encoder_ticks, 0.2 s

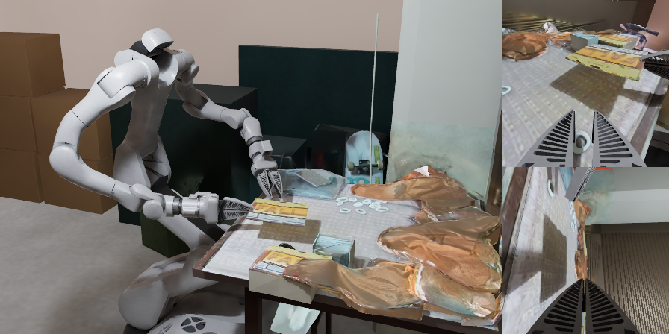R joints -115 -29 -17 -114 -76 -7 -25, 403 -107 88, 93 35 -5, 5 -1 100, 1. L joints 100 46 -2 -131 -24 33 -27, 421 108 59, 53 -62 -58, -76 -65 -1, 31. Camera 976 -1663 851, -33 88 -34, 94 35 0
744,1715,1856,751,1180,1971,1766,1,3191,2574,2027,558,1776,2429,1738,31

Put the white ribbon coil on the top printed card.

777,1740,1804,760,1151,1944,1779,0,3173,2610,2011,531,1755,2529,1729,47
